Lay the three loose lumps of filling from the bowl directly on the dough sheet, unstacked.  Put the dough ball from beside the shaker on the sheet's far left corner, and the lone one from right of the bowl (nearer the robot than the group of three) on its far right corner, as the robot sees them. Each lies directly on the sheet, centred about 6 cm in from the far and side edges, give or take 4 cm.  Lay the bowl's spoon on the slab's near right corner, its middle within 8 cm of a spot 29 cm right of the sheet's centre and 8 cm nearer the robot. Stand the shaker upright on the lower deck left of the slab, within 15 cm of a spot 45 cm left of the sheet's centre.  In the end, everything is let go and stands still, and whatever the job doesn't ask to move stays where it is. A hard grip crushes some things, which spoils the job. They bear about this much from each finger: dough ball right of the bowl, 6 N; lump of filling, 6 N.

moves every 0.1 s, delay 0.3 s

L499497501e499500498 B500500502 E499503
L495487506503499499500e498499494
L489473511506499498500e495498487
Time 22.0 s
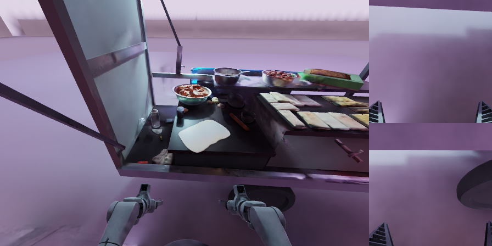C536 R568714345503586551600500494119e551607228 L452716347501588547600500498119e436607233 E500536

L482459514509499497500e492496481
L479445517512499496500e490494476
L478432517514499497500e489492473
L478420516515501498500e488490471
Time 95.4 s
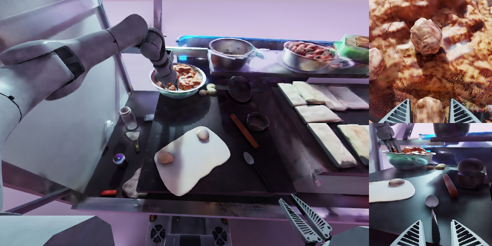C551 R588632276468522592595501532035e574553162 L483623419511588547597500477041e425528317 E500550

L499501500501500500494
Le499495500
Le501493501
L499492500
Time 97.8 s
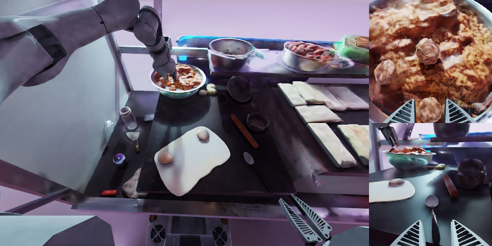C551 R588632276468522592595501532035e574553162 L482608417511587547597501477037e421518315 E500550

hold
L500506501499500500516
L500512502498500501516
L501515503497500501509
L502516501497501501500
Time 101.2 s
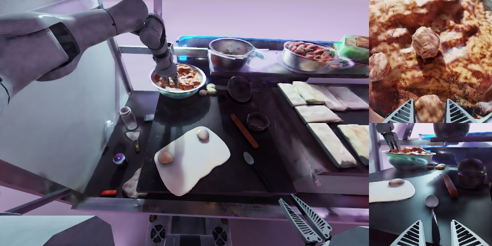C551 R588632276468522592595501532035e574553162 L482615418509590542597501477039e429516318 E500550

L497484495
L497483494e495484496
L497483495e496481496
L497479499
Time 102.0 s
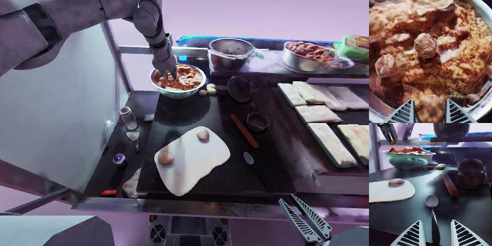C551 R588632276468522592595501532035e574553162 L482604413510590542597501477039e425509316 E500550

L499499501
L498499501
L499499500
hold
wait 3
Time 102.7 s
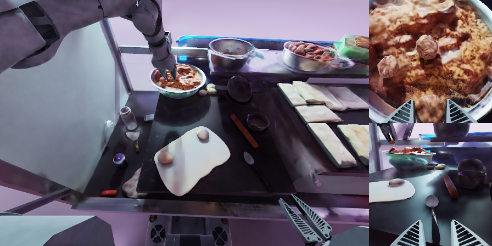C551 R588632276468522592595501532035e574553162 L481603413509590542597501477039e424508316 E500550

L502499498500502500500e499498499
L509495490501507500500e493495496
L517490479502514500500e485491492
L522488465502520501500e479487487
L522490452501523501500e476485484
L521492441500524501500e474485481
L517495435499523501500e475486480
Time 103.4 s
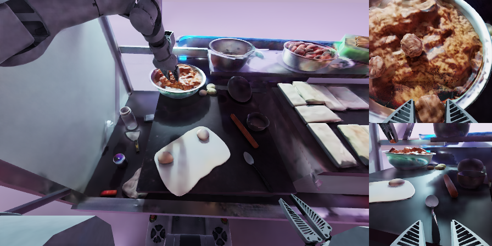C551 R588632276468522592595501532035e574553162 L488601405517589542592501461039e419506313 E500550

L512498436498520502500e478488481
L506500447498516502500e483492485
L502501466499510501500e489495490
L499501485500504501500e495498495
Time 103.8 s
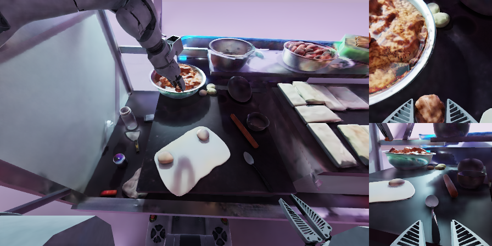C551 R588632276468522592595501532035e574553162 L495599380528590533575501434039e411501307 E500550

L499500497
hold
hold
hold
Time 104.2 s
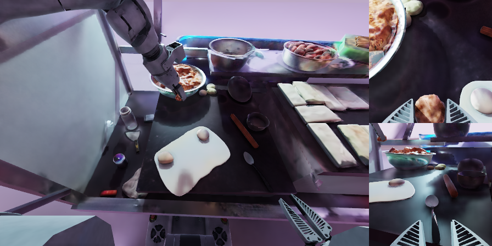C551 R588632276468522592595501532035e574553162 L496600372529591530569501428039e407499304 E500550

L500503498500502500500e500500500
L501513491501506502500e501499501
L502527481502510505500e502499501
L507536468503516506500e502498501
L510542453503521506500e501498500
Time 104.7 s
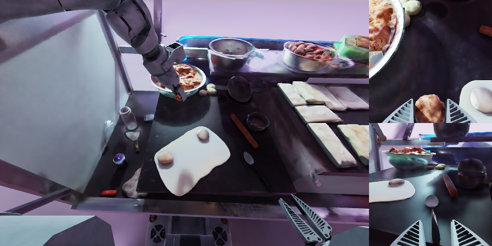C551 R588632276468522592595501532035e574553162 L495602370529591529567502425039e407499304 E500550

L513543438501525504500e501497500
L515540425499528502500e500497499
L515533416497528500500e499498498
L514526410496527499500e499498498
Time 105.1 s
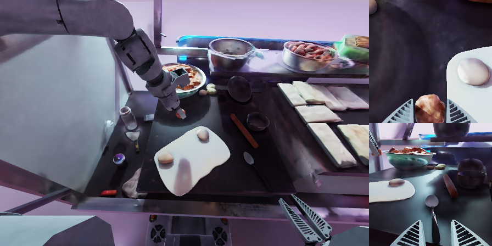C551 R588632276468522592595501532035e574553162 L497620352529593524543509410039e408499304 E500550

L511517415495524498500e498498498
L508509430495519497500e498498498
L505504457497511498500e498499498
L503500483499505499500e499499499
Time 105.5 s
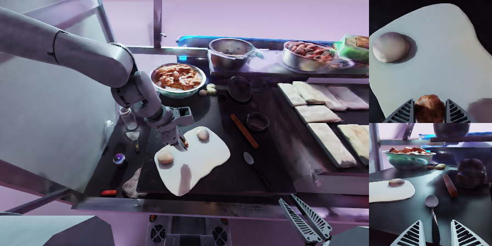C551 R588632276468522592595501532035e574553162 L501632317535594506507504400039e408499304 E500550

L501499497
hold
hold
hold
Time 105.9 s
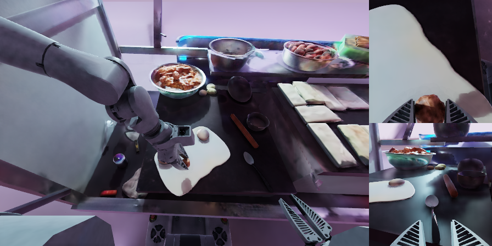C551 R588632276468522592595501532035e574553162 L502633306537593500498501400039e407498303 E500550

hold
L500506501
L500512501
L500516500
L500517500
L500513500
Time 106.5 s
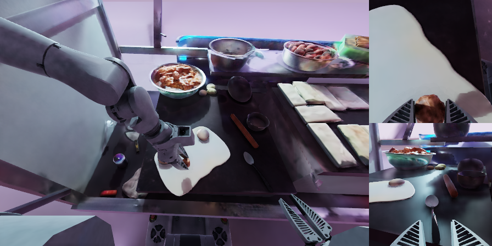C551 R588632276468522592595501532035e574553162 L502635306537593500497501400039e408499304 E500550

L500509500
L500507500
L500505500500500500518
L500503500500500500518
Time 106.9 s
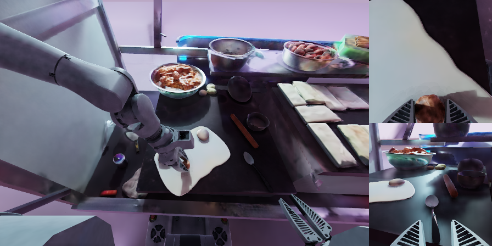C551 R588632276468522592595501532035e574553162 L502640306537593500497501400039e409503306 E500550

L500501501500500500512
hold
hold
hold
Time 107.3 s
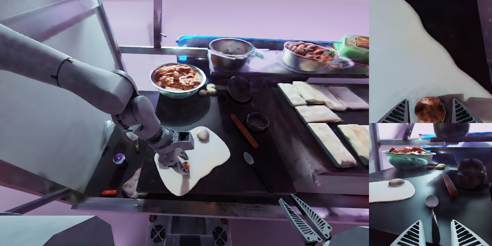C551 R588632276468522592595501532035e574553162 L502641306537593500497501400055e409503306 E500550

hold
L498495499
L497489499
L496485500
L495484501
L495484501
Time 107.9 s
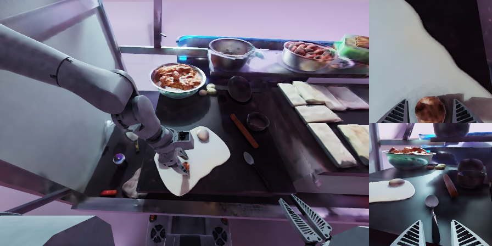C551 R588632276468522592595501532035e574553162 L502640306537593500497501400055e408503306 E500550

L496489502
L496489502
L496487501
L496484501
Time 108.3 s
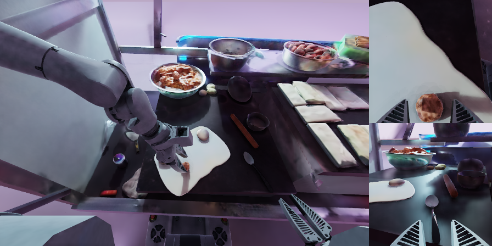C551 R588632276468522592595501532035e574553162 L500634307537593499497501400055e406499302 E500550

L496483501
L495483501
L496489502
L498495502
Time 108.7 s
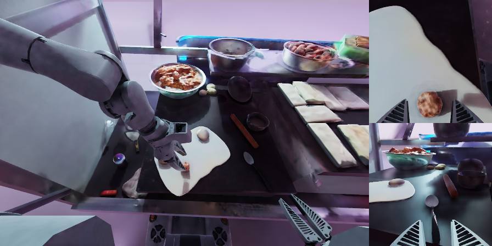C551 R588632276468522592595501532035e574553162 L499629306537593499497500400055e404496299 E500550

L499498501
hold
hold
hold
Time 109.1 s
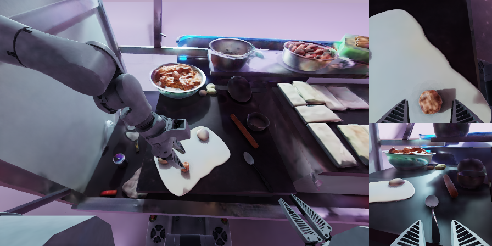C551 R588632276468522592595501532035e574553162 L498626307537593500497501400055e402494297 E500550

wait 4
L500500504501499500500e500501500
L499500517502497500500e501501502
L499501536504494501500e504502505
L498500556506491501500e507503508
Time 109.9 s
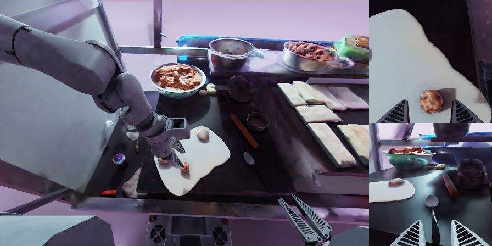C551 R588632276468522592595501532035e574553162 L498626307537593500497501400055e403494297 E500550

L496499570507489502500e508504510
L495495582508487501500e510505512
L493492590509485501500e511507513
L491487597510482500500e512509514
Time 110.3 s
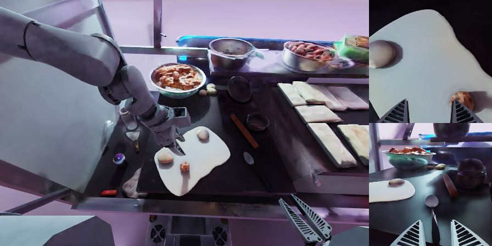C551 R588632276468522592595501532035e574553162 L499625324536593510507508401055e404495299 E500550

L489483599509480499500e513510515
L487480597508479498500e514512516
L484477595507479496500e514513515
L480478588506478495500e514515515
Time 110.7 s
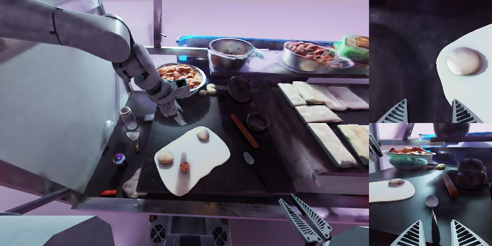C551 R588632276468522592595501532035e574553162 L497617367531589533532522408055e409497304 E500550

L476479581505476494500e514516514
L473483571503476493500e515517514
L469489561500477493500e514518513
L467495550498477492500e514519512
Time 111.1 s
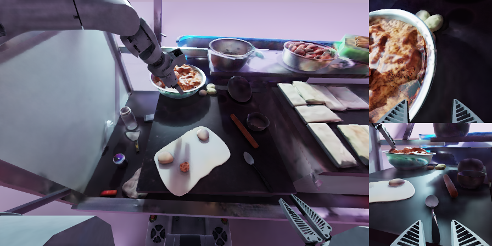C551 R588632276468522592595501532035e574553162 L491605404525582551561527425055e414502309 E500550

L467504539497478492500e512519511
L467510529496480492500e511519509
L469515520495481492500e509517508
L471519512494483492500e509516506
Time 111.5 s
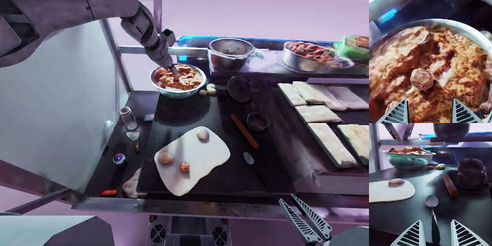C551 R588632276468522592595501532035e574553162 L479599427517580558584519449055e419508313 E500550

L476520507494486493500e508514506
L480520503494489495500e507512505
L486517500495492496500e506510504
L492513498497495498500e503506502
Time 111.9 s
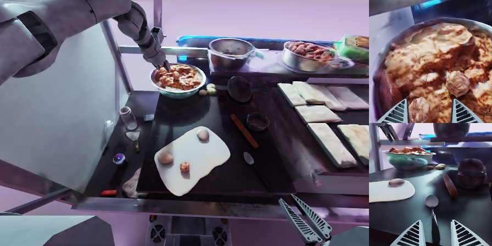C551 R588632276468522592595501532035e574553162 L468603434513582556595505470055e421514315 E500550

L496508499e501503501
L498504500
L498503501
L499502501
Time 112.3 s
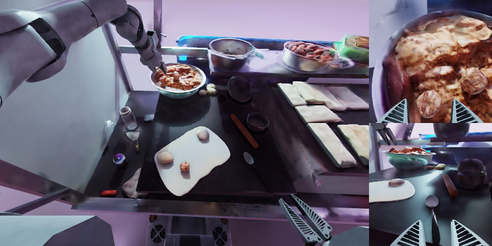C551 R588632276468522592595501532035e574553162 L465607433513584553597500477055e423516316 E500550

hold
hold
hold
hold
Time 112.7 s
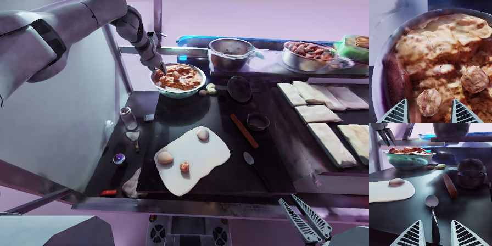C551 R588632276468522592595501532035e574553162 L465607433512584552597500477055e423516316 E500550

hold
L500504504
L501509506
L503512506
L503511505
L502510505
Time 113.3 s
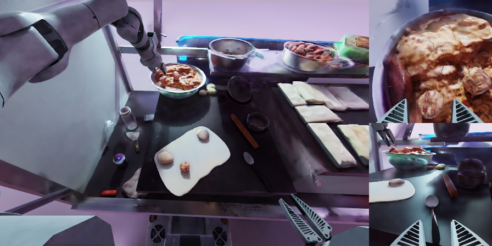C551 R588632276468522592595501532035e574553162 L464608435512584553597500477055e425517317 E500550

L502509504
L502508504
L502508504
L501506502
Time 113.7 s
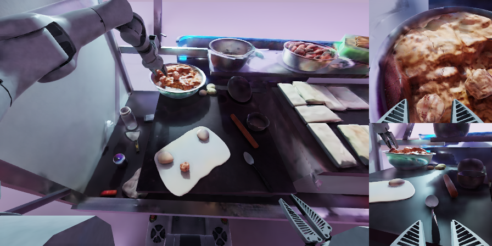C551 R588632276468522592595501532035e574553162 L465612437512584553597500477055e428517318 E500550

L501505501
L500506500
L500507500
L500507500
